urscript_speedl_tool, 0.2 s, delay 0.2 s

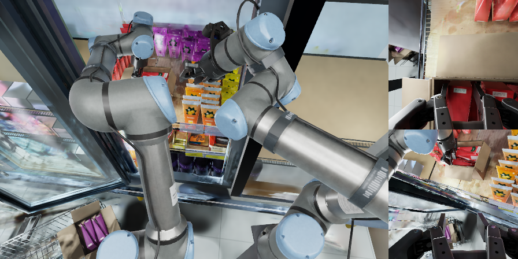R -23 522 542, -55 76 35, 83 49 26, 48. L -280 793 799, -27 95 -14, 8 17 98, 40. Camera 928, -1 83 56, 100 2 0

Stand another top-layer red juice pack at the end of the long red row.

speedl(in_tool([0.000, 0.000, 0.000, 0.00, 0.00, 0.00]), a=5) # right
rq_move(116) # right
speedl(in_tool([-0.002, 0.000, 0.009, 0.00, 0.00, 0.00]), a=5) # left
rq_move(139) # left
